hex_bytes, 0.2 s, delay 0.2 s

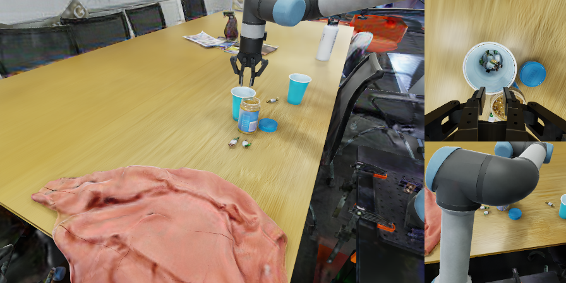R 138 361 856, 0 100 -1, 97 0 -22, 25. Camera 536, 2 60 80, 100 -4 0

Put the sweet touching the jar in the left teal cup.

5F676F91F7FE808406753
